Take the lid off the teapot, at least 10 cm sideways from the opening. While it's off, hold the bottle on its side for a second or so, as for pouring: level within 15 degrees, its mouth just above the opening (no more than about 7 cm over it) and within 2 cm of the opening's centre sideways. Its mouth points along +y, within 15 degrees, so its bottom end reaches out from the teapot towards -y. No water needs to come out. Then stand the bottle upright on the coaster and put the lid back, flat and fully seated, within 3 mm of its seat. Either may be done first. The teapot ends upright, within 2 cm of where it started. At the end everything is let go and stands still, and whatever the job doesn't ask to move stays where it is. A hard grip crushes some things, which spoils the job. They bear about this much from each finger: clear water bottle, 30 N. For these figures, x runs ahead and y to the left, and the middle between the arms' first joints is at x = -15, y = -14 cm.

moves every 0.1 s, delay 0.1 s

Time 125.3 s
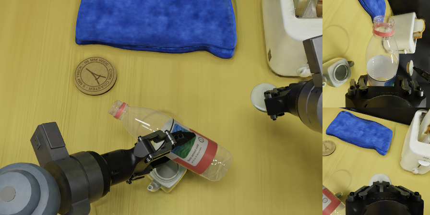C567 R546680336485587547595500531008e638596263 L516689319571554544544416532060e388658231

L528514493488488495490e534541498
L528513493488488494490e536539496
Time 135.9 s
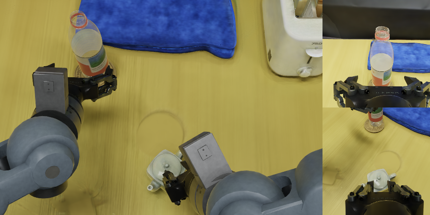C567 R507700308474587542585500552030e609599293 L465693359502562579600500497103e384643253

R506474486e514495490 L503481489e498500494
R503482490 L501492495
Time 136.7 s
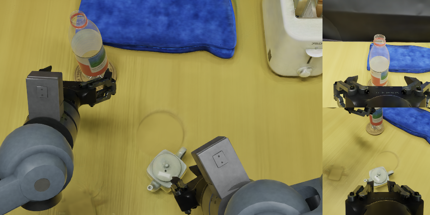C567 R510691304474587542585500553030e614596290 L466688356503562579600500497103e383642252

hold
hold
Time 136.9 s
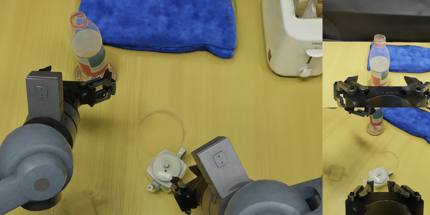C567 R510691304474587542585500553030e614596290 L466688356503562579600500497103e383642252

hold
hold
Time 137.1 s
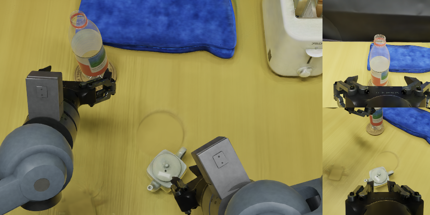C567 R510690304474587542585500553030e614596290 L466688356503562579600500497103e383642252

hold
hold
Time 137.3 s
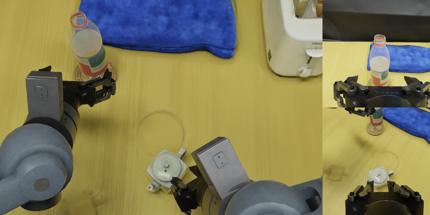C567 R510690304474587542585500553030e614596290 L466688356503562579600500497103e383642252

hold
hold
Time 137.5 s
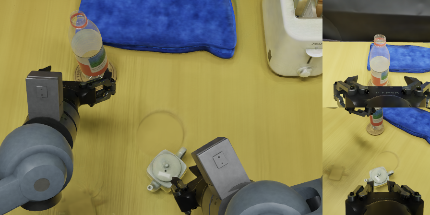C567 R510690304474587542585500553030e614596290 L466688356503562579600500497103e383642252

hold
hold
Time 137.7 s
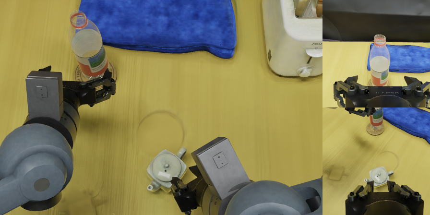C567 R510690304474587542585500553030e614596290 L466688356503562579600500497103e383642252

hold
hold
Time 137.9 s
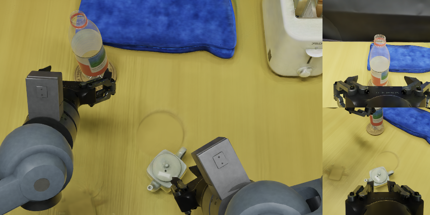C567 R510690304474587542585500553030e614596290 L466688356503562579600500497103e383642252

done
